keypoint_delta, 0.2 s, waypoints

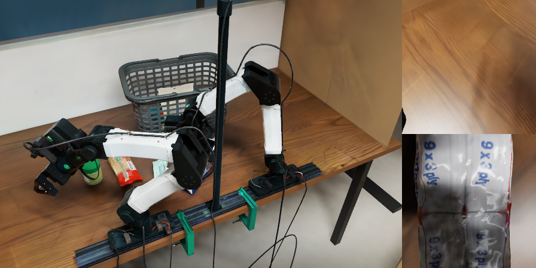R 0 880 985, 11 97 24, 90 1 -44, 109. L -441 732 741, -74 65 18, 24 0 97, 109. Camera 949, 0 61 79, 100 0 0

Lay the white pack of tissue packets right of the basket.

R504520508499503502507498498 L500500500501500504499500496
